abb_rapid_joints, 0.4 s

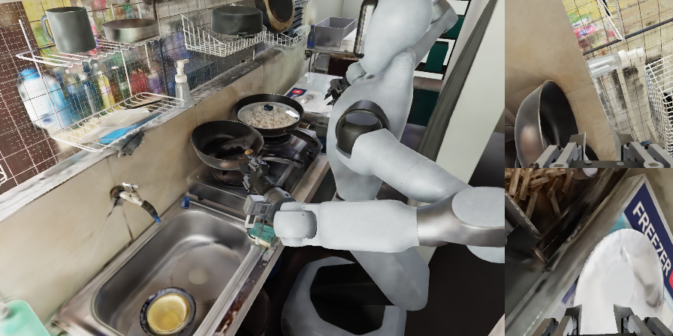R joints -31 -39 -41 125 43 -25 3, 293 -636 327, 53 -47 -71, 53 -47 71, 34. L joints 154 -51 -95 -134 -124 27 37, 299 271 487, 79 -61 1, -22 -27 94, 30. Camera -82 953 998, 37 -73 -57, -89 -46 0
T_ROB_R: MoveAbsJ [-31.1,-39.0,-41.0,124.5,43.3,-25.1,3.2], vmax, fine, tool0;
T_ROB_R: g_MoveTo 33.6;
T_ROB_L: MoveAbsJ [153.7,-50.8,-95.2,-134.4,-124.0,26.6,37.0], vmax, fine, tool0;
T_ROB_L: g_MoveTo 29.5;

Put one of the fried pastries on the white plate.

T_ROB_R: MoveAbsJ [-35.6,-44.0,-26.9,124.9,46.0,-22.8,-11.9], vmax, fine, tool0;
T_ROB_R: g_MoveTo 46.6;
T_ROB_L: g_MoveTo 31.0;
